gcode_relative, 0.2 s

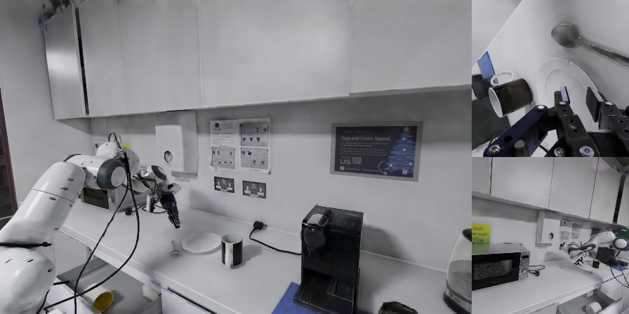R 592 79 89, -23 -74 -63, 28 57 -77, 26. Camera -100 -776 551, 80 58 -13, 58 -81 -2

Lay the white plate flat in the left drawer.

G91 G1 X4.9 Y1.3 Z-2.3 A-0.2 B2.0 C3.2 S26.2
